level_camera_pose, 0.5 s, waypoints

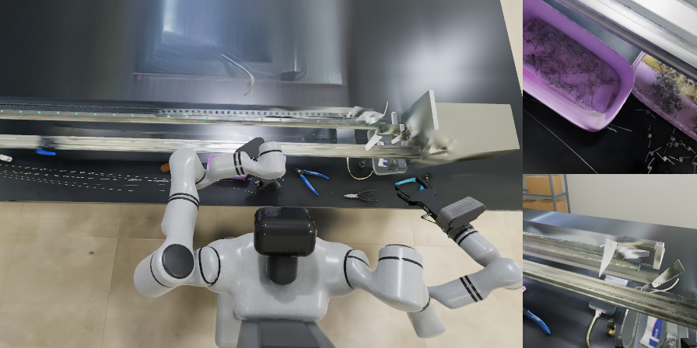R 475 864 186, -29 58 76, 93 -2 37, 66. L 35 1006 219, -1 100 0, 87 1 49, 16. Camera 1019, 2 97 25, 100 -2 0
R619716296471558576593498537066 L509752305499600500587501549016

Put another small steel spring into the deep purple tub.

L509753305500600500587500549009
